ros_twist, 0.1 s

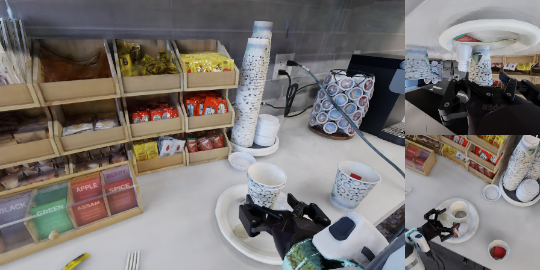R 493 276 92, 88 -39 -29, 40 92 0, 88. Camera 277 549 416, 79 -39 -48, -43 -90 2

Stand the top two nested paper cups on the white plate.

twist: {linear: {x: -0.042, y: 0.024, z: 0.075}, angular: {x: 0.00, y: 0.00, z: 0.00}}
gripper: {position: 0.088}
